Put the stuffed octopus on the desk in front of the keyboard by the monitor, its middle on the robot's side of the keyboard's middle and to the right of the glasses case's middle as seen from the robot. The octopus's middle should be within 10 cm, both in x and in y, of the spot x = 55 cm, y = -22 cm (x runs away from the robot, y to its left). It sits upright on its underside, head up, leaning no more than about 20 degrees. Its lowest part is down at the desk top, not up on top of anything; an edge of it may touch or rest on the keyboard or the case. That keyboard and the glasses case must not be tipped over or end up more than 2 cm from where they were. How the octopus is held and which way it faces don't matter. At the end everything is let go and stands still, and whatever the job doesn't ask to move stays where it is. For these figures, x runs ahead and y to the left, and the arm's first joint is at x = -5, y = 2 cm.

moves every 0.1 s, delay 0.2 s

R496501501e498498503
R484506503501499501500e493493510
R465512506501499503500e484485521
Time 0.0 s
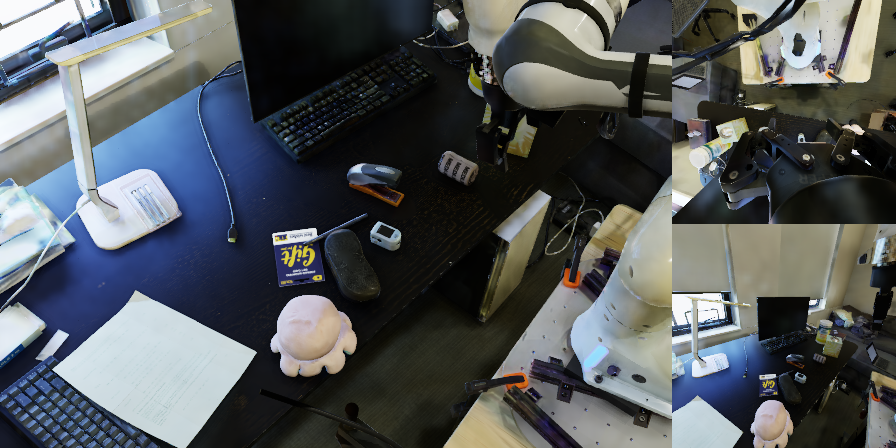C552 R568683424528596504439521424088e649612358

R444521508502499505500e472477535
R424531506501500506500e458470547
R408541502500500506500e442468556
R396551494499500507500e427469562
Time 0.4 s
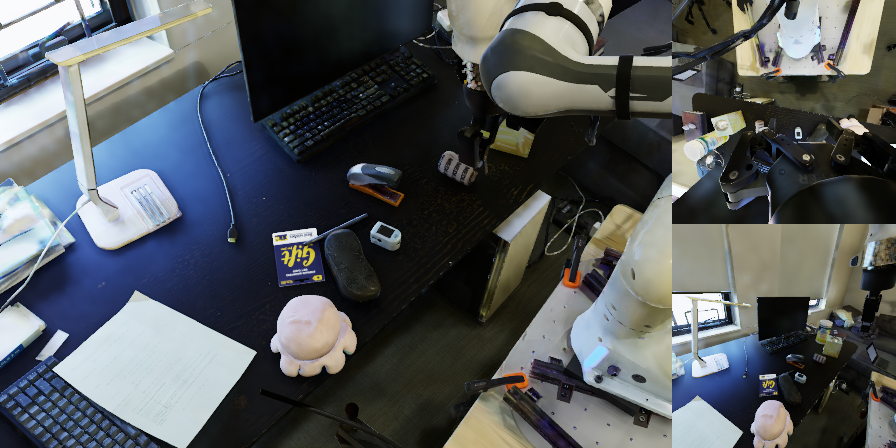C552 R553689426521597508440519422088e642607366

R389562485498501507500e414475563
R387571475497502508500e404484560
R391578466496503508500e398494554
R400582459495504507500e397505545
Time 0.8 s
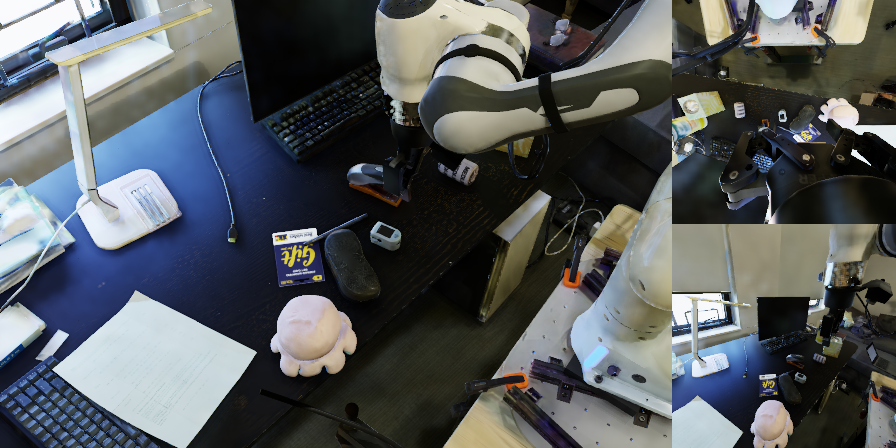C552 R526705422512599508440514421088e626602379

R412583455495505506500e401514535
R425579456495505506500e409520526
R439570460495505505500e422524518
R454556467496504504500e438522511
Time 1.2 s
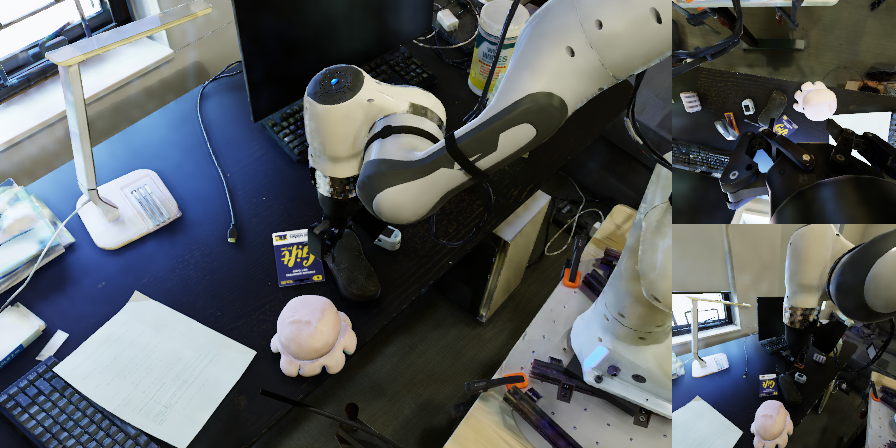C552 R498732406503600503437504422088e598603390

R468537478498504502500e457517506
R479519490499503501500e476511503
R487505499
R491498503
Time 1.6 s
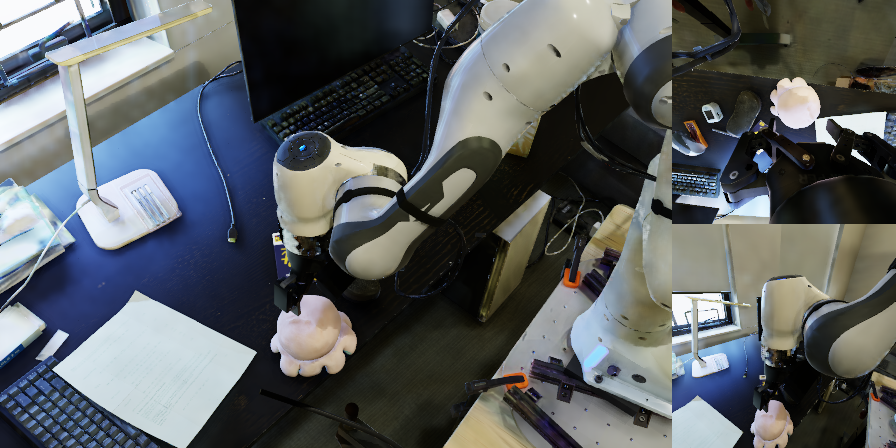C552 R490745398501600499436500423088e585607393

R494496504
R496497503
R497498503
R498498502
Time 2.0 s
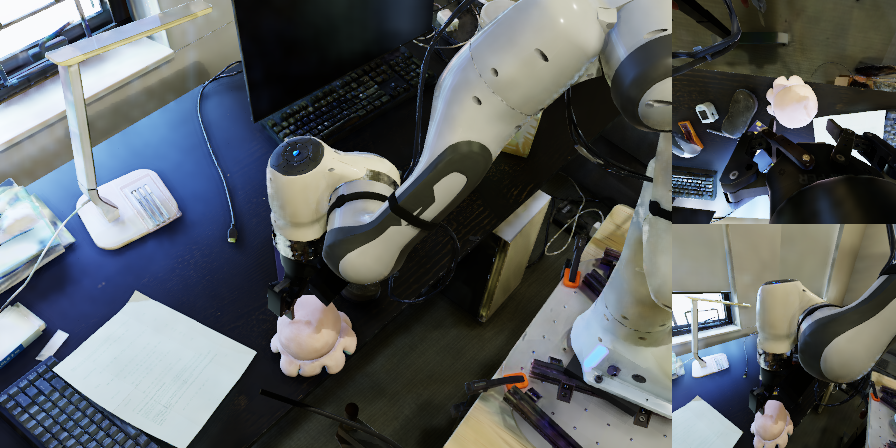C552 R488745398500600499435500424088e583608393

R498499501
hold
hold
hold
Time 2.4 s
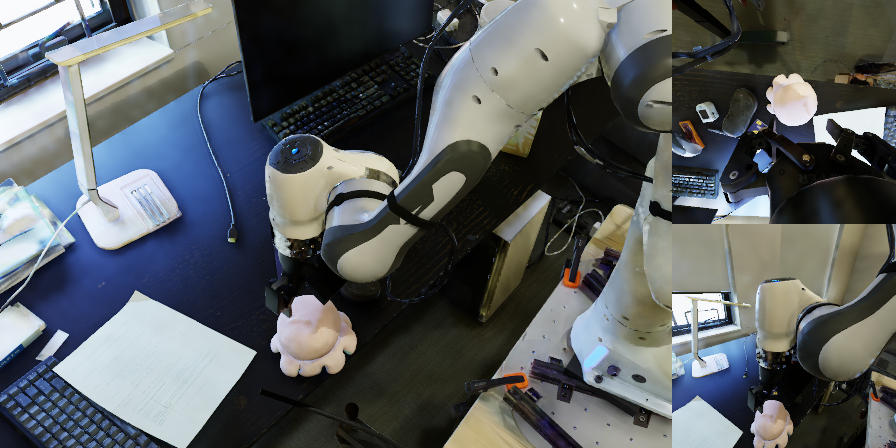C552 R488744399500600500434500425088e583608393

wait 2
R500507498
R498512496
R496522494
R494530494
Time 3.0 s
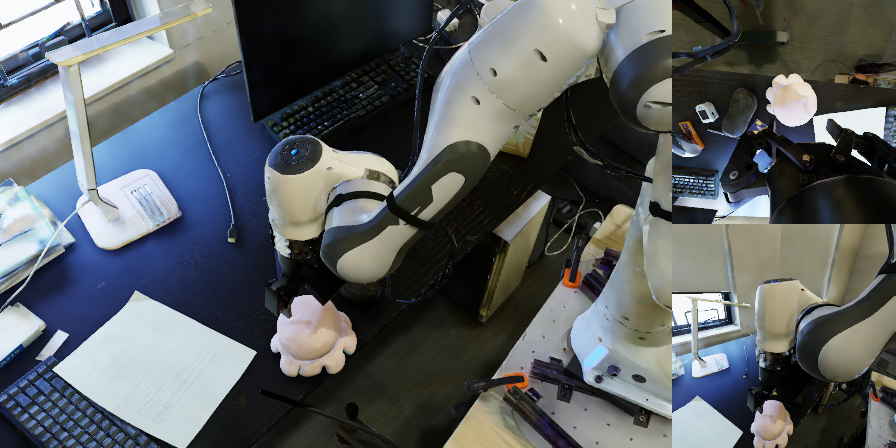C552 R488745398501600500434500425088e581609393

R493535495
R493539497
R494537499
R494534500
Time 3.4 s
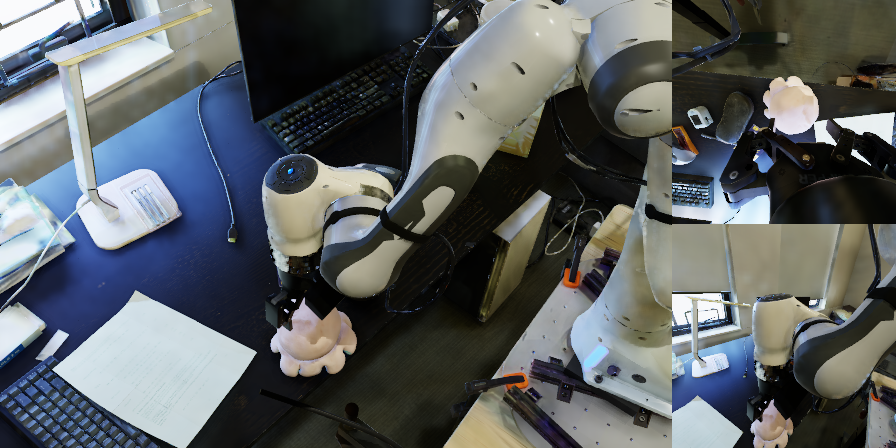C552 R488754396502600500434501425088e576612394

R494527501
R494521501
R495512500500500503460
R495505500500500503460
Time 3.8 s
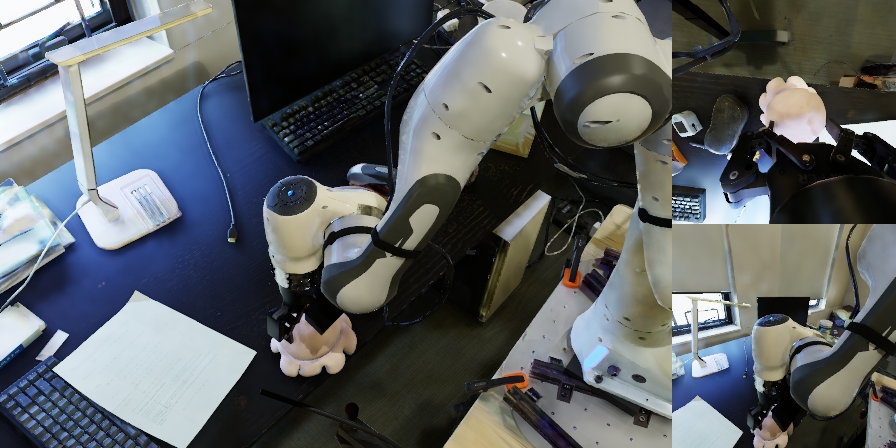C552 R487764396502600500434501425087e570616395

R496501500500500502460
R497499500500500502460
R497499500500500502460
R498499500500500502460
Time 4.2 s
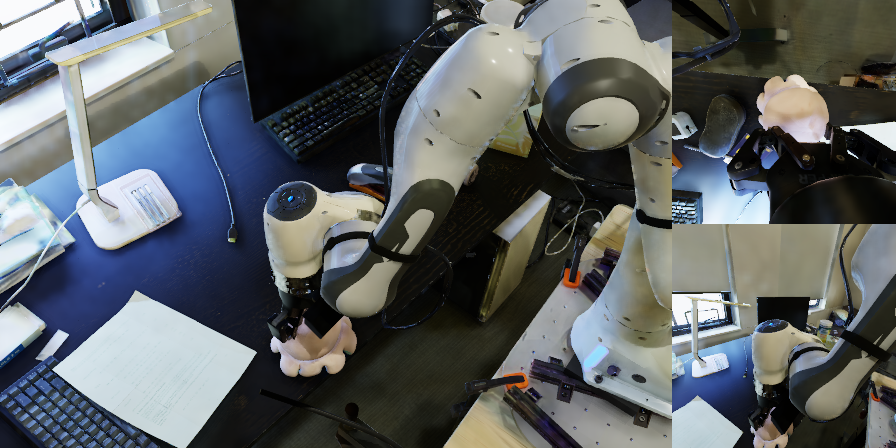C552 R487765396502600499434501425057e568617395

R498500500500500502460
R500500500500500501461
R500500500500500501465
R501500500500500501465
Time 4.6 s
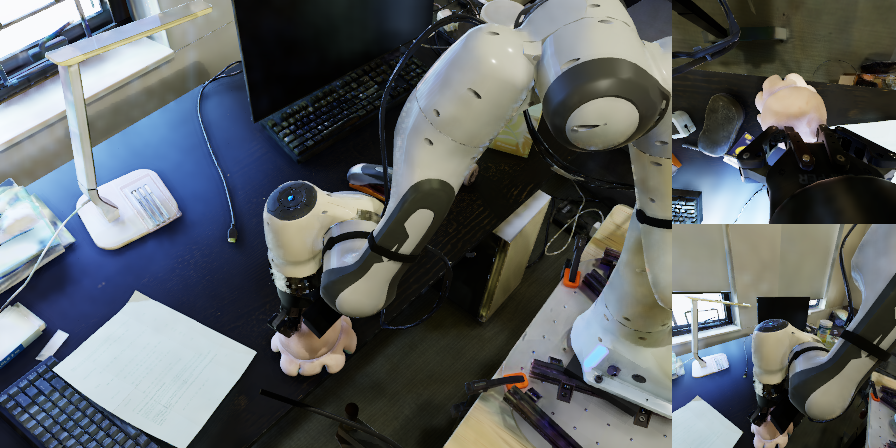C552 R486765396501600500434500425035e568617395

R501500500500500500465
R502501500
R502500500
R502500500
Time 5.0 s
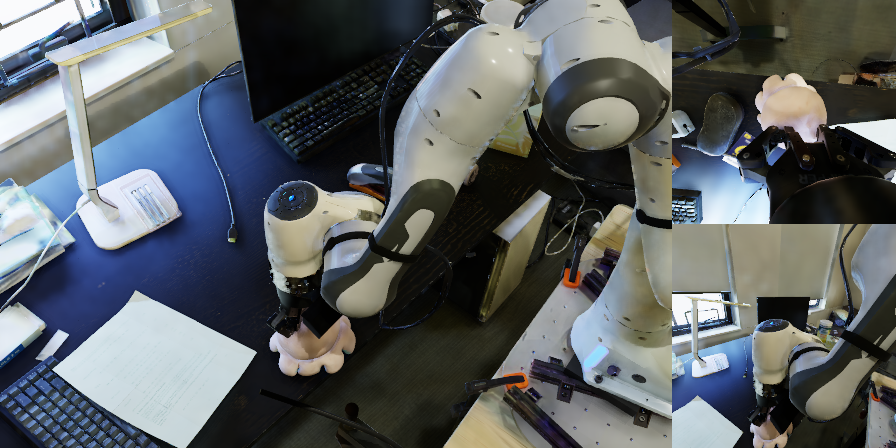C552 R486765396500600500434500425035e569617395

R502500500
R502494500
R502487500
R502475500
R502462500
R504448501
R507438502
R510438504
R512442504
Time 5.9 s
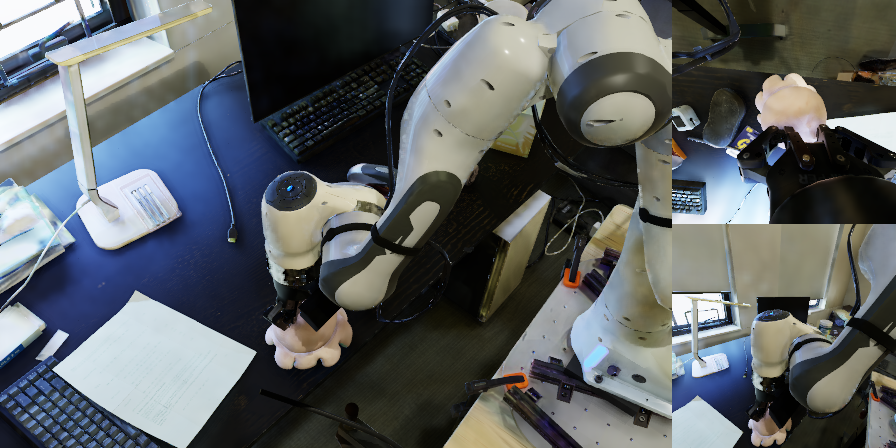C552 R484756398499600501434500425035e574614394

R513460501
R512475498497499498490
R511487495497498498490
R510493494497498498490
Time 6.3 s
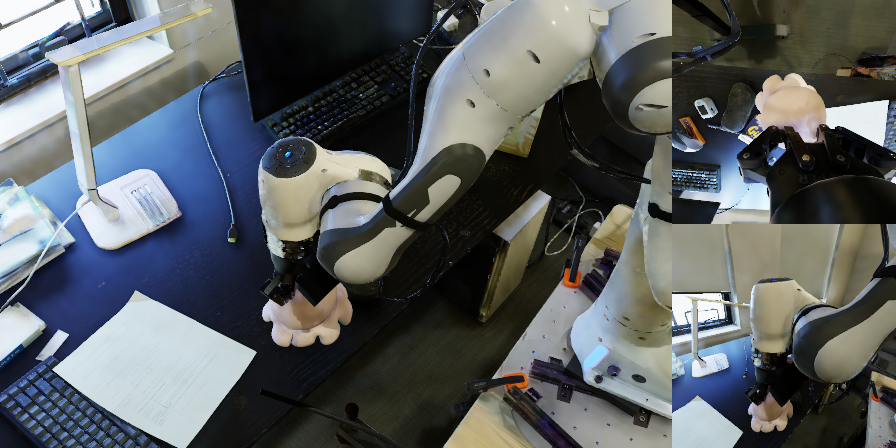C552 R485743400498600503433501426035e581609393

R508494494497498498490
R507493494497498498490
R505492496497498498490
R504493498
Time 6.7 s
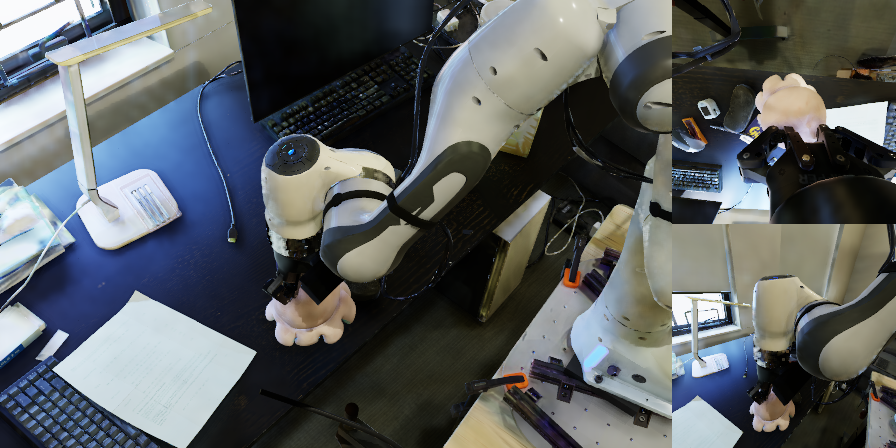C552 R486743399499600502433501425035e583608393

R502495499
hold
hold
R500502500
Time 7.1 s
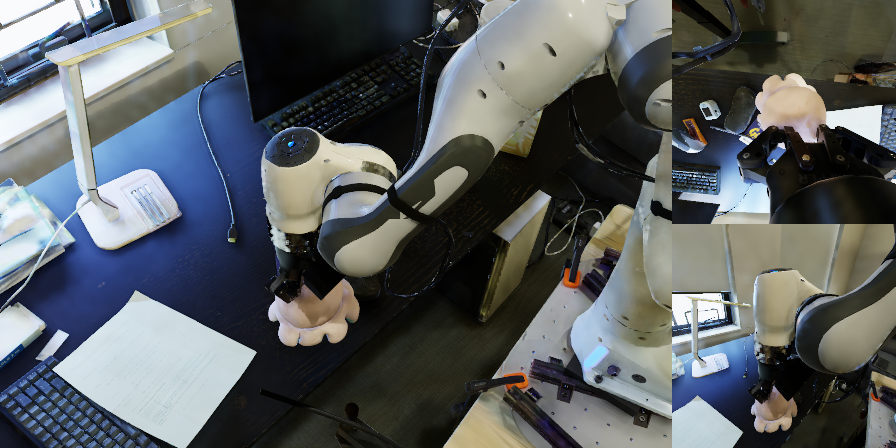C552 R487741399500600500435500424035e584608393

R500502500
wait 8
R504499513
R509496526
R515494538
R519491545
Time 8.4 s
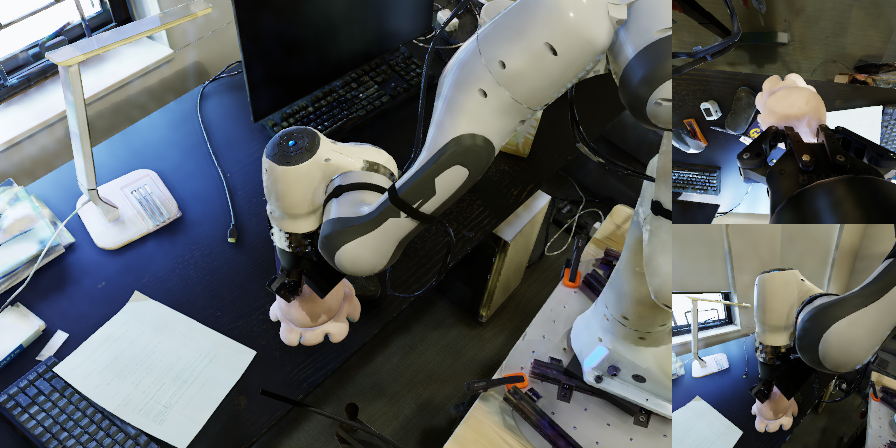C552 R488741401501600500434500424035e585607394

R521488545
R523488543
R524488542
R524489542
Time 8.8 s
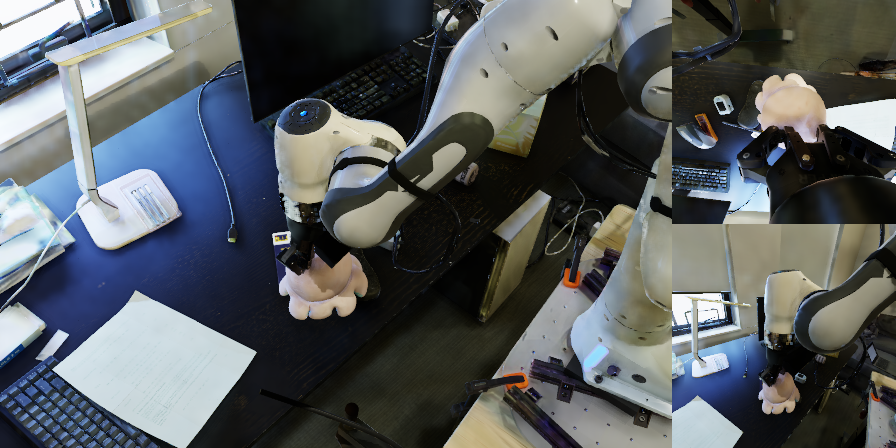C552 R492740415501600500434500425035e587607396

R520490532
R520491532
R520492534
R522493539
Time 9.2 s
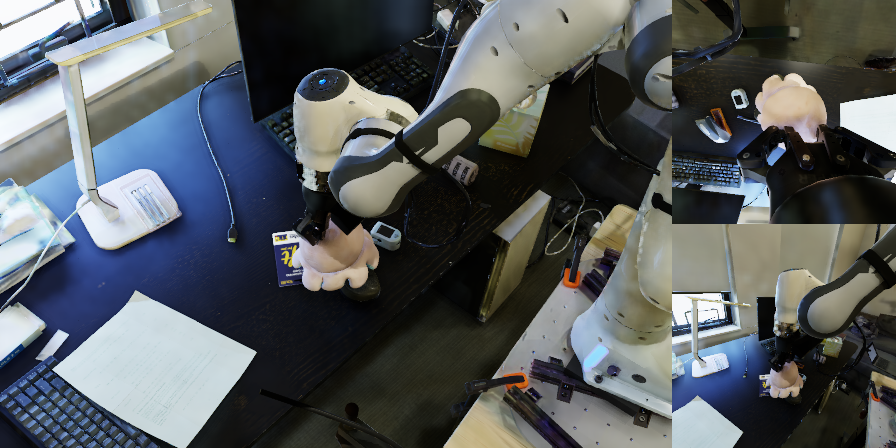C552 R497738427500600500434500425035e590605398

R519494532
R519494533
R519495534
R521495539
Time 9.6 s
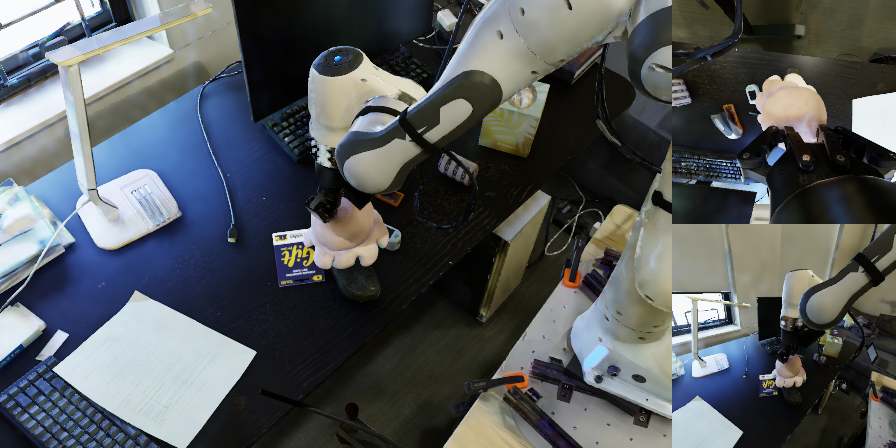C552 R503738439500600500434500425035e592605400

R518495532
R518495534
R518495535
R518495540
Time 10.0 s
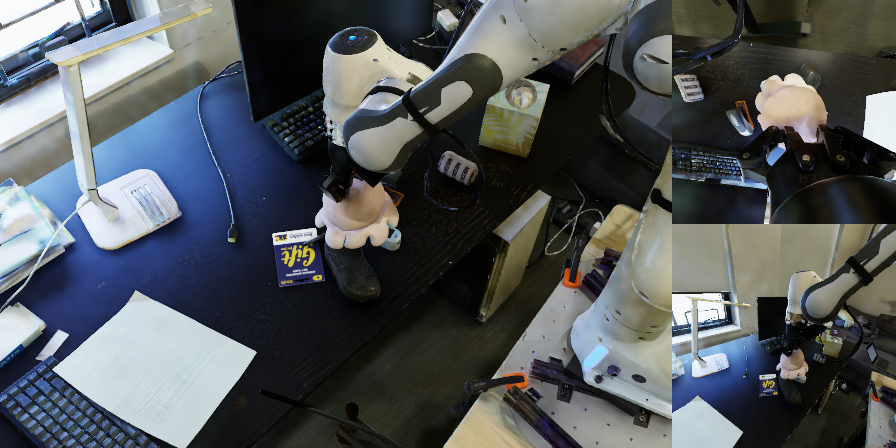C552 R508737449500600500434500425035e593605401

R515495534
R514495536
R513496538
R513497543
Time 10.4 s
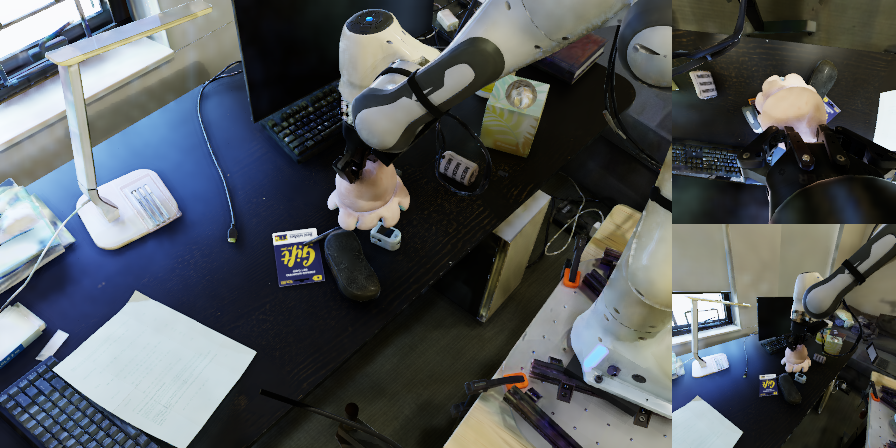C552 R514737460500600500434500425035e594605403

R510498537
R510500539
R510501541
R512501546
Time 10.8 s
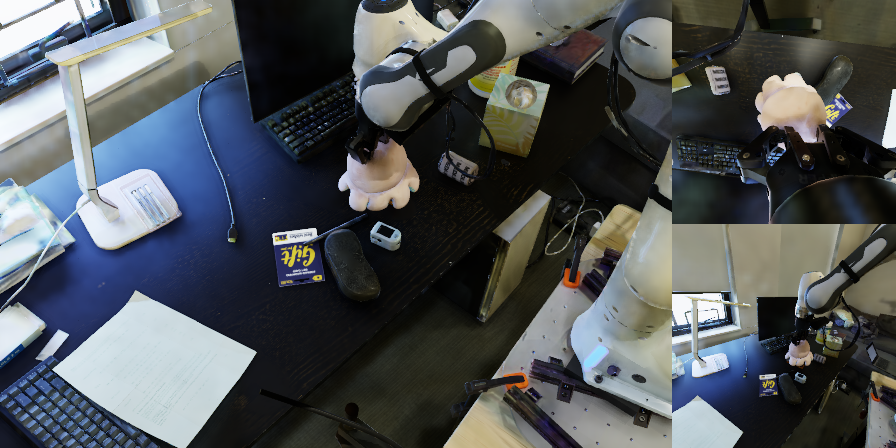C552 R519736470500600500434500425034e595605406

R509501539
R510501541
R510501542
R512501547
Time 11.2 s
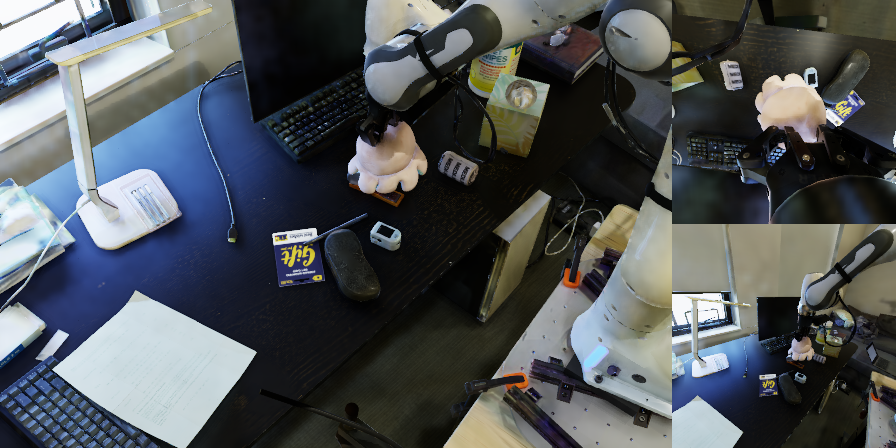C552 R524736483499600500434500425034e594607410

R509501540
R510502542
R510502543
R512502548
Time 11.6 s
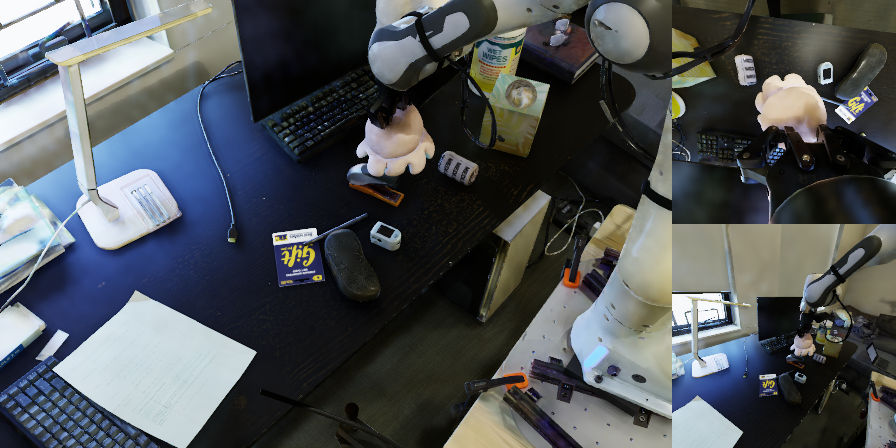C552 R528736492499600500434500425034e593608414

R510502541
R510502543
R511502544
R512502548
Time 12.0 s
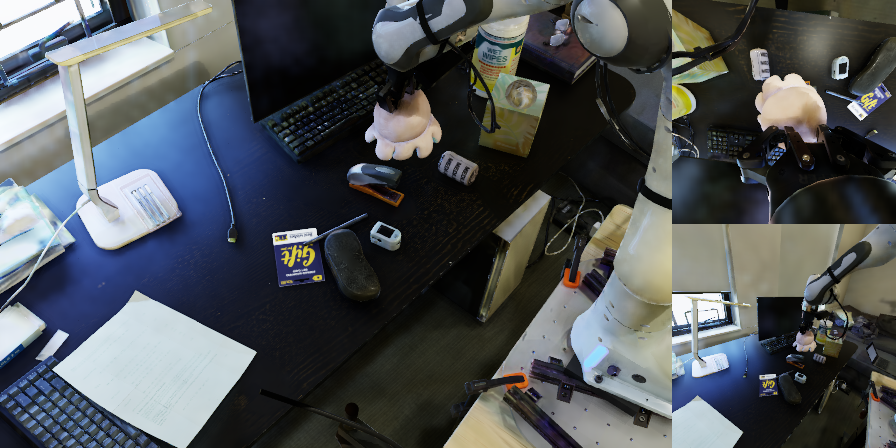C552 R533736503499600500434500425035e591611418

R510502542
R511506543
R511509544
R513512548
